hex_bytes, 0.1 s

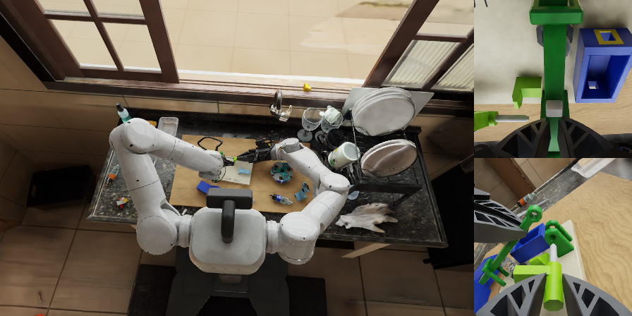R 27 1155 610, -97 26 -2, 14 59 80, 14. L -67 1128 593, 10 84 54, -98 0 18, 12. Camera 1209, 1 88 47, 100 -1 0

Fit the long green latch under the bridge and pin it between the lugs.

800800800800800800FFF80D7FE81B80885F808FFF
